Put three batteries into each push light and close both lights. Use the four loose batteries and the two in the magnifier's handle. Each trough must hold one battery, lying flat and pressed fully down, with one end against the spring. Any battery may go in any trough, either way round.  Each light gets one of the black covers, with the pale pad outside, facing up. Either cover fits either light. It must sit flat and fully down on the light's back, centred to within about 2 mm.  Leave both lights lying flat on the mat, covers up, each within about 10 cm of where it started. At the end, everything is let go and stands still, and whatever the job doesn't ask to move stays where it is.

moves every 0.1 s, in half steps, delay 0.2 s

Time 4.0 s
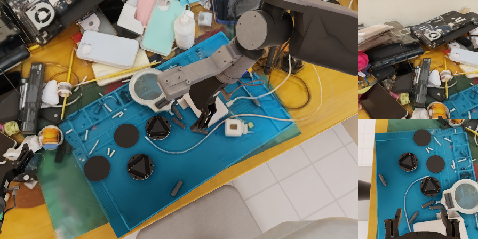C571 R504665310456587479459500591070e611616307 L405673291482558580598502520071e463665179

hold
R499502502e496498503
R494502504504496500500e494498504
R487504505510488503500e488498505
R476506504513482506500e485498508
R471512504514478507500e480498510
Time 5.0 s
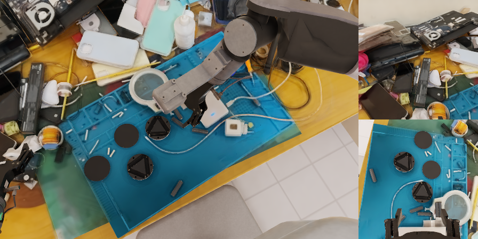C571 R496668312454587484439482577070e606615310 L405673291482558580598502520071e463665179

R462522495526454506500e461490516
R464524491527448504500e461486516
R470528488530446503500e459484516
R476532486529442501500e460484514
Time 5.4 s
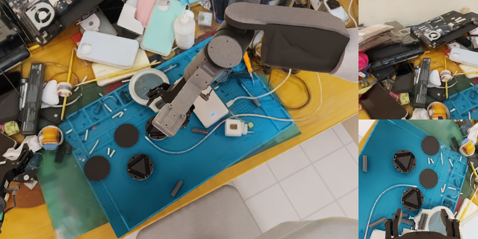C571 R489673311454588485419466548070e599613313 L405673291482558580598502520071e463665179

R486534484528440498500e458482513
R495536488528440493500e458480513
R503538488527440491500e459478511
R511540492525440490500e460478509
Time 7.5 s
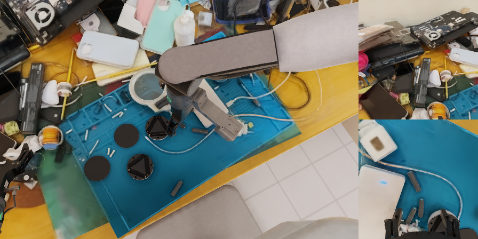C571 R503695316501600500439500420070e575600318 L405673291482558580598502520071e463665179

R501510498500502500460
R504510497498500499479
R502510496498500499490e496492500
R501512498e496490500
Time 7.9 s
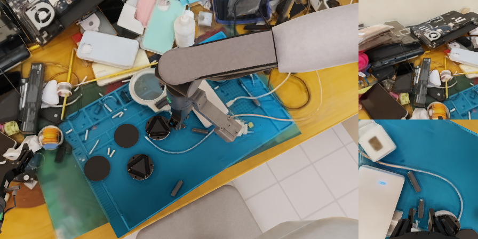C571 R503696315501600500439500421020e575600318 L405673291482558580598502520071e463665179

R502508501
R502508501
R502514501
R501524498
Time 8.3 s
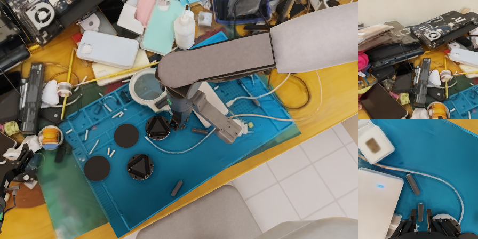C571 R503698315501600500439500421018e574600318 L405673291482558580598502520071e463665179

R501524498
R502522496
R501516498
R501512498
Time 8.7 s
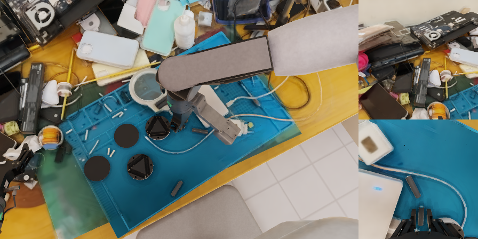C571 R503701315501600500439500421018e574602318 L405673291482558580598502520071e463665179

R501506498500500500481
R501504498500500500481
R501502498500500500491
R503502499500500500491
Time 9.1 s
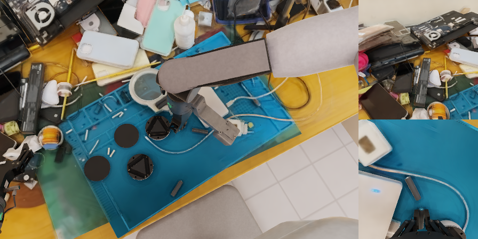C571 R503703315501600500439500421009e574603318 L405673291482558580598502520071e463665179

R501502498500500500491
R501490498
R500478500
R499448502
R500426504
R496446507
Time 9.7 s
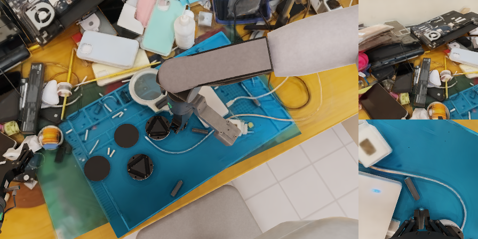C571 R504699314502600499439500421009e574600318 L405673291482558580598502520071e463665179

R496478507e502476501
R499496502e498488499
R499496502
hold
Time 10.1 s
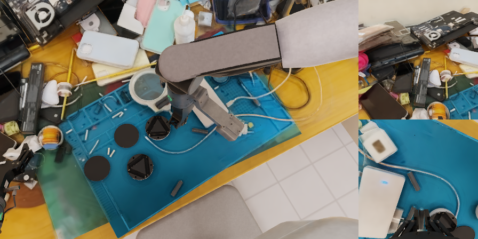C571 R504692315501600500439500421009e575596318 L405673291482558580598502520071e463665179

hold
R492500498e491502500
R473502487498494495491e463506498
R448506470498488490491e427514491
R423508447497482488491e397522483
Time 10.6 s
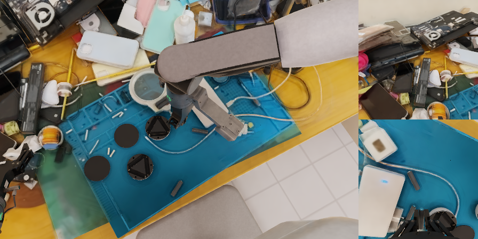C571 R502692314503600499440501420009e570596317 L405673291482558580598502520071e463665179

R410508425494480486491e381530471
R401506407492478489491e374532456
R402506396491476491491e381532447
R413502395490478493491e395528442
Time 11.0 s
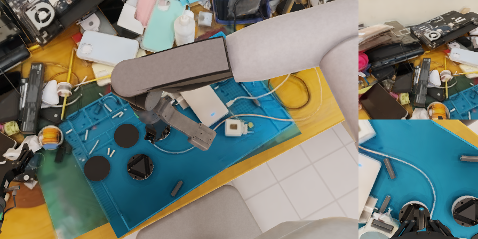C571 R486693302512599497451503413009e552600312 L405673291482558580598502520071e463665179

R432500407491482496491e419524447
R458500440495488497491e450516465
R482500473e479508483
R496500494
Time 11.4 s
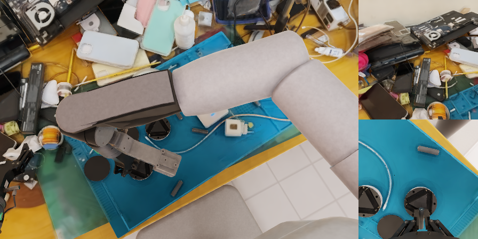C571 R473693285516598493463500407009e536604304 L405673291482558580598502520071e463665179

hold
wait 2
R512502495
R520504492500502500491
R522504491
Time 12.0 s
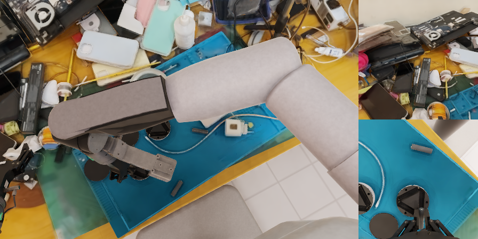C571 R473693284517598493463500407009e534604303 L405673291482558580598502520071e463665179

R522504491e504462506
R520504492e498452504
R516504508505500498491
R512508503
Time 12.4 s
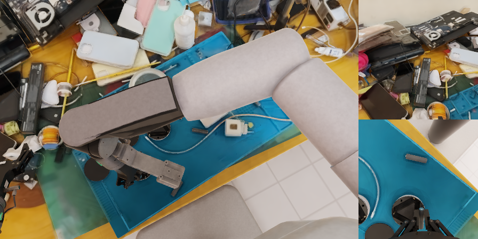C571 R477694281516598492462499408009e536602304 L405673291482558580598502520071e463665179

R509512500
R507510499e495482497
R503510499e492482494
R501508507
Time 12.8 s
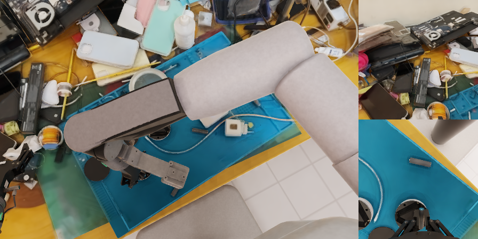C571 R479696280517598492461499408009e536599304 L405673291482558580598502520071e463665179

R498510504
R500510500
R497506501
R496504505
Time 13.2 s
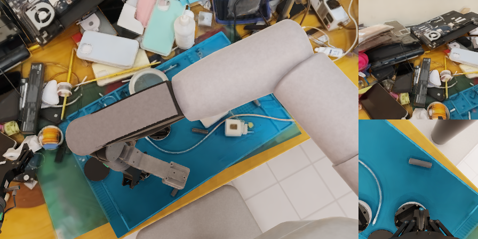C571 R479697281517598493462500408009e535598304 L405673291482558580598502520071e463665179

R494502504
R496502503505502509491
R500502500507504517491
R504500497508502520491
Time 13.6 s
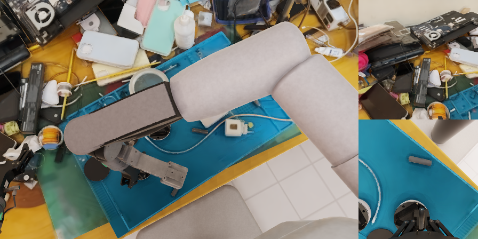C571 R477698282514599495461501408009e536599304 L405673291482558580598502520071e463665179

R503500499508500520491
R503500499504500511514
R503500499499500502508
R501500498500500500506
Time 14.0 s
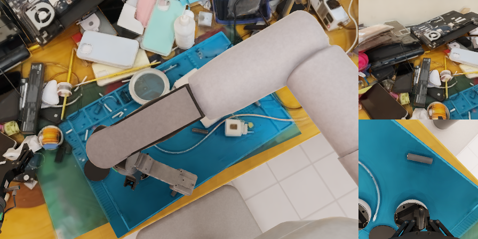C571 R478698282502600499460500408010e541598308 L405673291482558580598502520071e463665179

hold
hold
hold
R494494499487498509500
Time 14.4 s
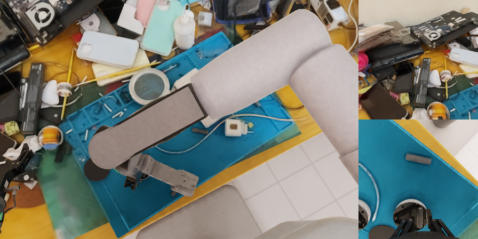C571 R477698281502600499460500408017e543599309 L405673291482558580598502520071e463665179

R487486496472496515500
R491488500480498510500
R495494502494502504500
R496498498
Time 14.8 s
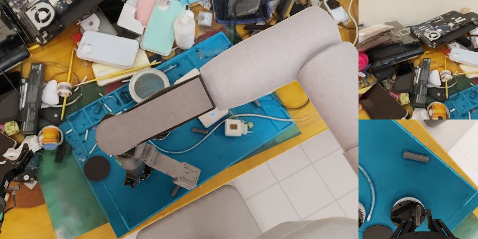C571 R476696281496599488462487408017e547600311 L405673291482558580598502520071e463665179

hold
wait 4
R498500499492500503483
R498500499484498506483
R501502503480500508492
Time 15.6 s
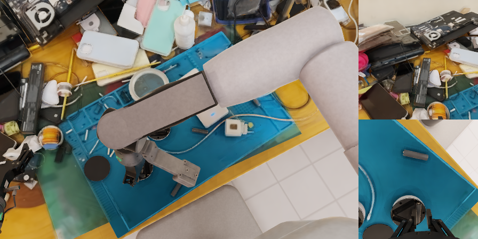C571 R475696280495599485463484409008e549601311 L405673291482558580598502520071e463665179

R499502502480502508500
R502504501489502504500
R502506501
R500506500
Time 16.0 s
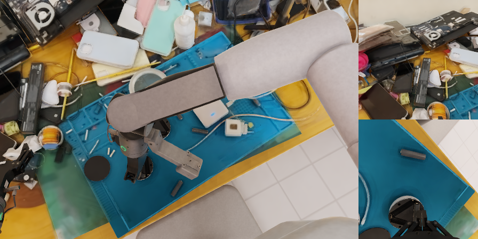C571 R475696281490596474463472411000e553605313 L405673291482558580598502520071e463665179

R498506499
R498506499e494490499
R500506500e494488499
R502506505
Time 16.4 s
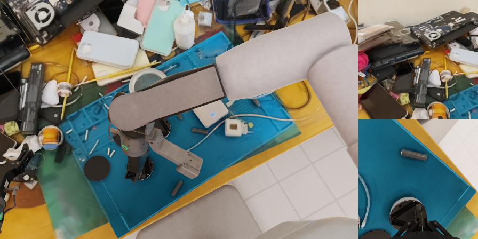C571 R475697280490596473463471412000e553605313 L405673291482558580598502520071e463665179

R502506505
R501506503
R501508503
R501510503
